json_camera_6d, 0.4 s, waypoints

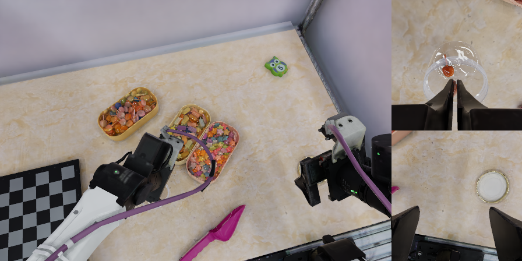R 264 92 550, -27 -24 93, 91 -38 16, 86. L -108 152 658, 12 12 99, 90 41 -16, 3. Camera 740, 1 -37 -93
{"right": {"position": [0.264, 0.092, 0.550], "rotation": [-0.313, -0.893, -0.323, 0.911, -0.378, 0.163], "gripper": 0.086}, "left": {"position": [-0.108, 0.152, 0.658], "rotation": [0.422, -0.905, 0.058, 0.899, 0.410, -0.157], "gripper": 0.003}}

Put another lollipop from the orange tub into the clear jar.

{"right": {"position": [0.264, 0.092, 0.550], "rotation": [-0.313, -0.894, -0.322, 0.911, -0.378, 0.163], "gripper": 0.086}, "left": {"position": [-0.107, 0.153, 0.676], "rotation": [0.420, -0.907, 0.028, 0.899, 0.411, -0.153], "gripper": 0.000}}
